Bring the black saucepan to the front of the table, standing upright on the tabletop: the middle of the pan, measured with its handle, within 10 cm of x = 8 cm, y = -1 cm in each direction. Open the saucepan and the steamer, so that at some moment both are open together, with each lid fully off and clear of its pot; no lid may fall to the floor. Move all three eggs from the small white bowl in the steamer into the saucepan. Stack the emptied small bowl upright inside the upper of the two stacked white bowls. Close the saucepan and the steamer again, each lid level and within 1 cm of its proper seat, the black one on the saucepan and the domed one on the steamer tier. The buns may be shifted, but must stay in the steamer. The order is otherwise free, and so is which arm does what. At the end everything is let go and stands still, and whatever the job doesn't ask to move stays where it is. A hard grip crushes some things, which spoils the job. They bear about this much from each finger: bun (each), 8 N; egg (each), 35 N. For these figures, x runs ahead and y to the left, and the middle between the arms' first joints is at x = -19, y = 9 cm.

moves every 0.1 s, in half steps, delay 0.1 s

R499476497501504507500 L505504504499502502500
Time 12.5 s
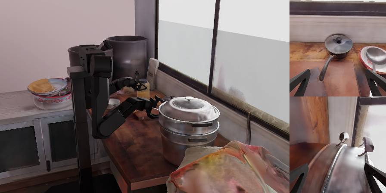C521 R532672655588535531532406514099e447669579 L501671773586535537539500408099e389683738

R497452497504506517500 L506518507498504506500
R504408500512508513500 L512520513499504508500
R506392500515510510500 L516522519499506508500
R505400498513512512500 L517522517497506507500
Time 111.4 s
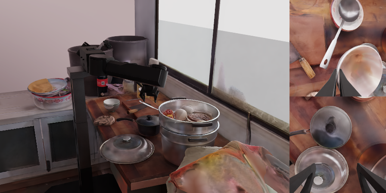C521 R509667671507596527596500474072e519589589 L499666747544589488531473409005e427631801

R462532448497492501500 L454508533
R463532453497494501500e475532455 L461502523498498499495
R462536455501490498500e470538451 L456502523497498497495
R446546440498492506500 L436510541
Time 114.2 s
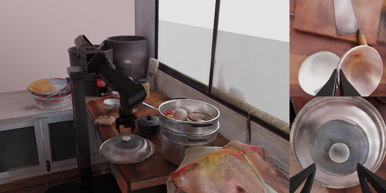C521 R471702631496596527599501512072e495608560 L441689792546589497551470420005e380582810

R503500497 L473524536504492501495
L483516527
L489512523
L487512521501496498495
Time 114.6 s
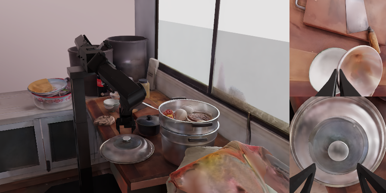C521 R472702630497596526599500512072e494608560 L436694797545589499554471421005e380582811

L486512518
L486512514
L488510513501496503496
L487512512
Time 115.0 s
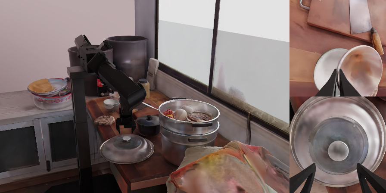C521 R472702630497596526599500512072e494608560 L434695799546589500555471422005e380583811

L487512510
L490510509
L492506503
L494506498
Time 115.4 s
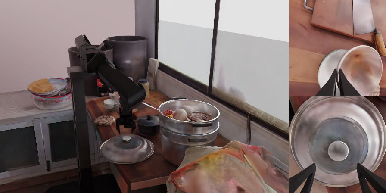C521 R472702630497596526599500512072e494608560 L433696801546589501556472422005e380583811

L494506498
L496504499
L494504498
L496504499
L496504499
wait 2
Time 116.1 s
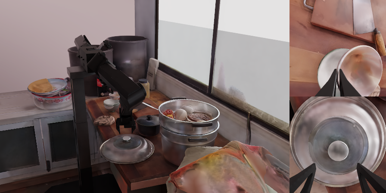C521 R472702630497596526599500512072e494608560 L433696801546589501556471422005e380583811

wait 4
R501514509 L483514495
R502530518 L468528489
R500542522 L465548486
R489544528503496503500 L477552489
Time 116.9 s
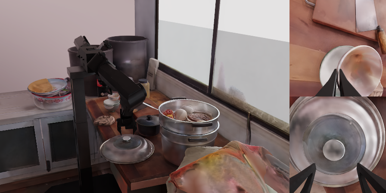C521 R474705630499597525600498510072e495609561 L429700800545589501556472422005e378586810

R490538520 L493544495498494495495
R490534513 L507528505502496494495
R490526515 L514514512504498495496
R488522514 L516510509
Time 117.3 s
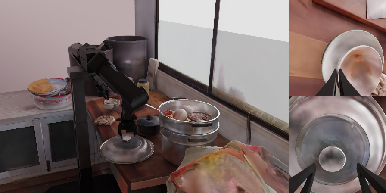C521 R474711632499597526600498510072e497615564 L424709798544590500558472423005e367598807

R488518514e499524508 L513512505
R487518510e498522506 L513512505
R490514513 L513512505
R495514517 L511510504
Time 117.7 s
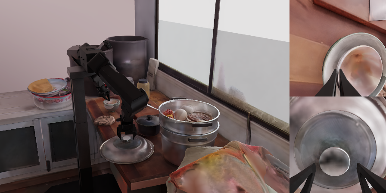C521 R473714631498597525600499510072e497617565 L425712798544590501558472423005e364603806

R492514520 L513510505
R493510519 L511504504
R493506517 L513500505
R491502516 L511496504
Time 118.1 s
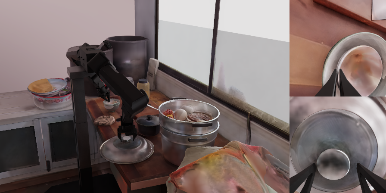C521 R474716631498597525599499510072e497618565 L425714799545589501558472424005e363606805

R491502516 L511496504
R491502518 L509496504
R491502518 L512496503
R494500515 L507498503
R497500507 L508498501
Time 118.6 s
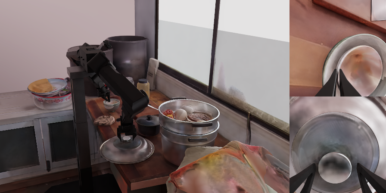C521 R473716633497597526599500511072e498619566 L426714799545589501558472423005e363606805

hold
hold
hold
hold
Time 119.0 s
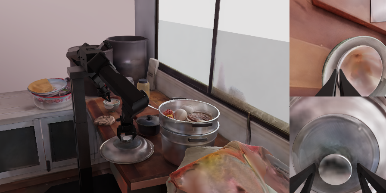C521 R473716633497596526599500511072e498620566 L426714799546589501557471423005e363606805

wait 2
R500500500500500500460 L500500500500500500514
R500500500500500500460 L500500500500500500508
R500500500500500500460 L500500500500500500506
R500500500500500500460
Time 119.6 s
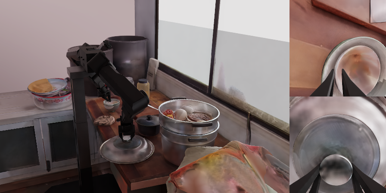C521 R473716633497596526599500511050e498620566 L427714799546589501557471423013e363606805

R500500500500500500460
R500500500500500500460
R501472503 L487478499
R500444506 L477458499
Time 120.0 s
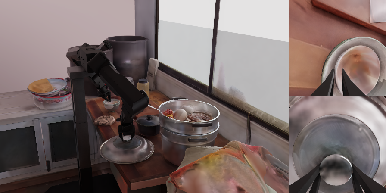C521 R472716633497597526599500511050e498619566 L427714800547588502558471423013e366604806

R502402512 L451432498500504506500
R508370518 L454412497500506504500
R513376522508502497490 L456434491502514512540
R509394527507498499490 L462464491499510513540
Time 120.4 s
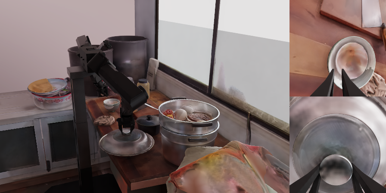C521 R473701634497597523599500512050e496612562 L421700801548587503557471423019e385584812

R505406526 L468480483494498504534
R508432518505500498490 L480484490499500504514
R511436522 L503486503502502501505e503484497
R510430523503498499490e489480489 L506494500e490494498
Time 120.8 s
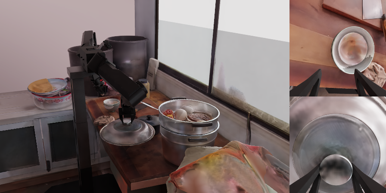C521 R473688638496597524599501513050e495605560 L415696799545589501557472422059e397577812

R517414537506494496490e493478491 L503498499
R512434529508498497490 L496502494
R509444527505494498490 L498500495
R514436536503494499490 L500500496
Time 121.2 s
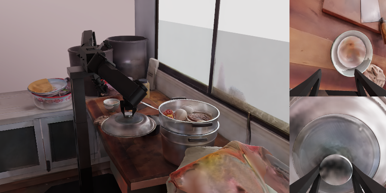C521 R475677642495597524599501515050e495603560 L417695800546589502557472423059e396576812

R520422551507490494490
R512440546510490496490 Le486500499
R508444540508492497490 Le484500498
R512440535503494499490 L504498500
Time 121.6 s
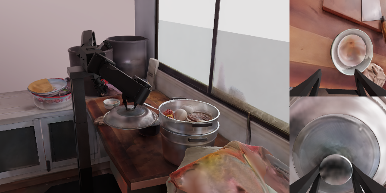C521 R478667648494597524598501518050e499601563 L416696800545589502557472423059e395576812

R520424553507488494490
R514444540507490494490
R512448535506492496490
R511440532503494499490
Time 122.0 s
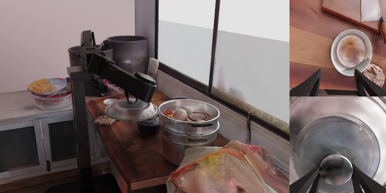C521 R481658655493597524598502522050e505599569 L416696799546589501557472423059e394576812

R524426548507490494490
R521446539507494494490
R523452533504496495490 Le486500499
R526444532501496498490 Le484500498
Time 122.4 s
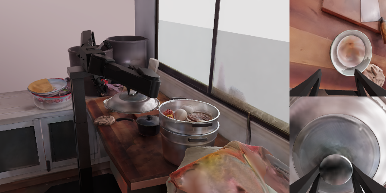C521 R482648661491597524596502527050e510596575 L416695800546589502557472423059e394576812

R535426546505494493490e526436538
R532446534505498493490e516436526 L495504496
R547462506503506493490 L494504498
R558472484500512500490
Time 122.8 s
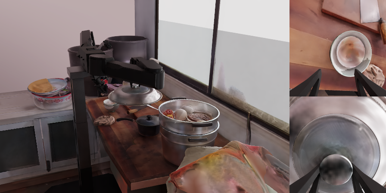C521 R486637668492596525595500531050e513587579 L417695800546589502557472423059e392576811

R574468478500518500490
R588470468501524496490e453462445
R585478461503524497490e449466443
R581488448501526498490
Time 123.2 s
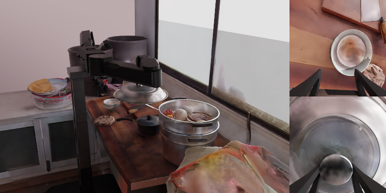C521 R497634664493597525597500525050e509584574 L416695799546589502557472423059e392576812

R556492462500520500490
R555490466503520499490
R559490461503518499490 Le486498499
R575490446503524499490 Le486500499
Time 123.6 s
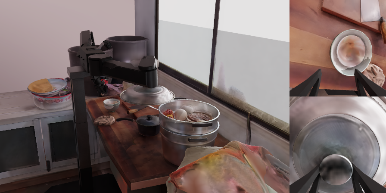C521 R507634658495597525599500517050e503582568 L416695800546589501557472423059e392576811

R559492459501522498490e468484472
R556492462501520498490e472482478
R562486458501518496490
R576486449503524497490
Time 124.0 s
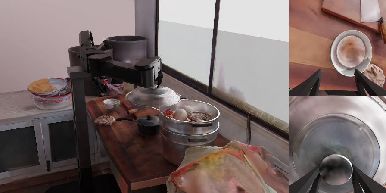C521 R516634651497597524600501508050e499581564 L416695800546589502557472423059e390576811

R562486458503522497490
R558486458503520497490
R561486455503518497490
R576488444503524497490
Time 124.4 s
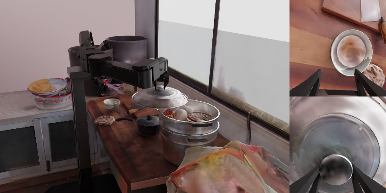C521 R526634645499597525600501498050e496581561 L416696800546589502557472423059e390576811

R562488454503522497490
R557488454501520498490
R560488451501518498490e488486493
R573488445503522497490e490486494
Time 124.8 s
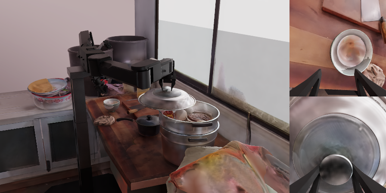C521 R536634638501597525599501489050e495581560 L416696799546589502557472423059e390576811

R558482456504520495490 Le487500499
R555480459504518495490 Le487500499
R560482453503518497490
R576482444503524497490 L497502497
